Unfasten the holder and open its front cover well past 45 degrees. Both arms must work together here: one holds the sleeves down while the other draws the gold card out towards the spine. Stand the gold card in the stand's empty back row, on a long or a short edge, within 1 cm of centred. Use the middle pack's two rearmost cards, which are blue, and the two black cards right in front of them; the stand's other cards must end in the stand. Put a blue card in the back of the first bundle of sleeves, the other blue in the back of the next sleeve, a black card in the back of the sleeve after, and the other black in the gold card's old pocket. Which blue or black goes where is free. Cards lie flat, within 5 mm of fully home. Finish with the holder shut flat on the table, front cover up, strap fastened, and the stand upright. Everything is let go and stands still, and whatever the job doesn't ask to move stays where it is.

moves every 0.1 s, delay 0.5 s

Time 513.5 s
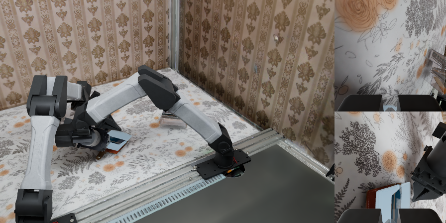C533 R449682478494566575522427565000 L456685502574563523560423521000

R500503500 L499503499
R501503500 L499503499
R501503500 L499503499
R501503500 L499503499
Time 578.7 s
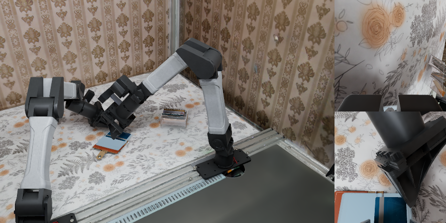C533 R453685494439576520535504594063 L451685505574562524559422522000

R503506499 L500505499
R503506499 L500505499
R503506499 L500505499
R503506499 L500505499
R503506499499501498495 L500504499
R503506499499501498495 L500505499
R503506499499500498495 L500505499
R502505497498500499495 L500505499
R502505497498500499495 L500505499
R502505497498500499495 L500505499
R502505495 L500505499
R502505495 L500505499
R502505495 L500505499
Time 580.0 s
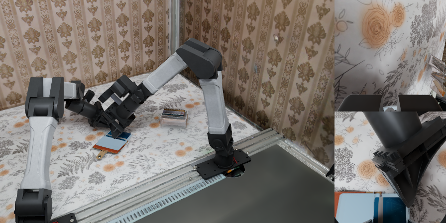C533 R454685495439576521535503593056 L451685505574562524559422522000

R502505495 L500505499
R502505495 L500505499
R501505495 L500505499
R502505495 L500504499
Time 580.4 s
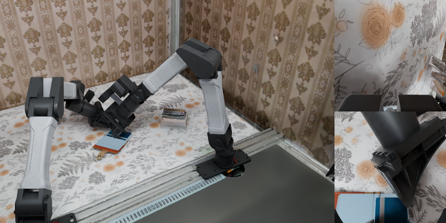C533 R454685495439576521536502593050 L451685505574562524558422522000

R502505495 L500505499
R502505495 L500505499
R502505495 L500505499
R502505495 L500505499
R502505495 L500505499
R502505495 L500505499
R501505495 L500505499
R502505495 L500505499
R502505495 L500505499
R502505495 L500505499
R502505495 L500505499
R501505495498499499495 L500505499
R502505495498499499495 L500504499
R502505495498499499495 L500504499
R501505493497499499496 L500504499
R501505492497499499495 L500504499
R501504492497499499500 L500504499
R501505492497498499500 L500504499
R501505492497498499500 L500505499
R501504492497499499500 L500505499
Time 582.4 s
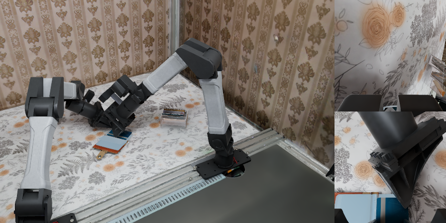C533 R454685496439576522536502593043 L451685505574562524558422522000

R501504492497498499500 L500505499
R501504492497499499500 L500505499
R501504493497499499500 L500504499
R501504493497499499500 L500505499
R501504493497499499500 L500504499
R501504493497499499500 L500504499
R501504493497499499500 L500505499
R501504493497499499500 L500505499
R501504493497499499500 L500504499
R501504493497499499500 L500505499
R501504493497499499500 L500505499
R501504493497499499500 L500505499
R501500497497499499500 L500505499
R500495500497499499500 L500504499
R499489498497498499500 L500505499
R498483499 L500505499
R497478499 L500505499
R496473501 L500505499
R494474502501499504495 L500505499
